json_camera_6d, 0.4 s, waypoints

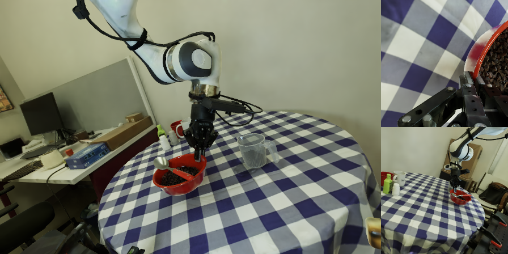R 26 95 571, -8 100 2, -81 -6 -58, 7. Camera 343, -30 -91 -29
{"arm": {"position": [0.026, 0.095, 0.571], "rotation": [0.580, 0.065, -0.812, -0.811, -0.056, -0.583], "gripper": 0.007}}

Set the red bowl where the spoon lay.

{"arm": {"position": [0.005, 0.124, 0.490], "rotation": [0.594, 0.056, -0.803, -0.801, -0.053, -0.596], "gripper": 0.000}}
